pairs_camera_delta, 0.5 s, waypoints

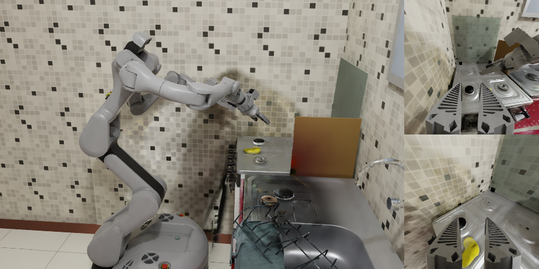R 332 -75 2104, 56 43 71, 68 25 -69, 76. L 184 -160 2198, 89 46 -8, -25 33 -91, 53. Base. Camera 825, 0 -94 -34

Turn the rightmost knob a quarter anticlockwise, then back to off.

R: position x=+1 y=-3 z=-2 rotation rx=+0.0 ry=+0.1 rz=+0.0 grip=+1 | L: position x=+0 y=+1 z=+1 rotation rx=+0.0 ry=-0.1 rz=+0.0 grip=-1 | base forward=+0 left=+0 turn_left=+0.0
